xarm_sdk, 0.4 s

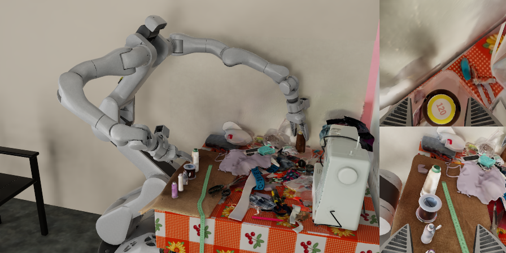R 230 -251 162, 20 77 -60, 97 -6 26, 87. L 711 376 99, 24 30 -92, 78 -62 1, 76. Base. Camera 735 -1660 865, -29 89 -34, 95 31 0
right.set_servo_cartesian([230.2, -250.5, 161.8, 156.9, -49.3, 104.7])
right.set_gripper_position(615)
left.set_servo_cartesian([711.3, 376.2, 99.0, 179.6, -22.4, 51.7])
left.set_gripper_position(536)
base.move(0.0, 0.0, 0.0)

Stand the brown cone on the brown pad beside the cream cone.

right.set_servo_cartesian([230.2, -250.5, 161.8, 157.0, -49.3, 104.6])
right.set_gripper_position(625)
left.set_servo_cartesian([710.2, 370.0, 95.6, 180.0, -22.0, 50.7])
left.set_gripper_position(440)
base.move(-0.1, 0.0, 0.0)
